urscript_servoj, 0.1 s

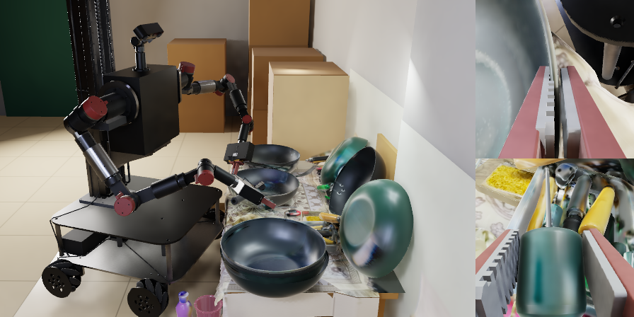R joints 127 -88 -110 -79 25 59 -19, 558 -92 155, 69 43 -58, 59 -80 11, 31. L joints 16 18 30 -105 47 -33 -58, 271 300 80, 1 -68 -73, -91 29 -28, 3. Camera 978 -1620 909, -32 88 -34, 94 34 0
servoj([2.2140, -1.5443, -1.9239, -1.3776, 0.4346, 1.0345, -0.3380]) # right
rq_move(142) # right
servoj([0.2842, 0.3191, 0.5234, -1.8368, 0.8203, -0.5734, -1.0188]) # left
rq_move(244) # left

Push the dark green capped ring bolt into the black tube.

servoj([2.1872, -1.3664, -1.8930, -1.4670, 0.8107, 1.1519, -0.5739]) # right
rq_move(255) # right
servoj([0.2818, 0.3134, 0.5219, -1.8371, 0.8197, -0.5749, -1.0206]) # left
rq_move(255) # left
